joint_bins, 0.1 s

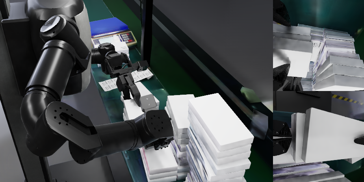R joints 57 -66 -29 -126 -9 4 54, 252 -279 125, 11 57 -82, 99 -4 11, 0. L joints 6 22 -25 -118 113 48 45, 259 -97 146, 16 -82 -55, 6 -54 84, 85. Camera -41 -1039 926, 25 79 -57, 95 -30 0

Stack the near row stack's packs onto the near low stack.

129 130 126 130 128 127 130 0 127 125 126 130 126 128 129 222
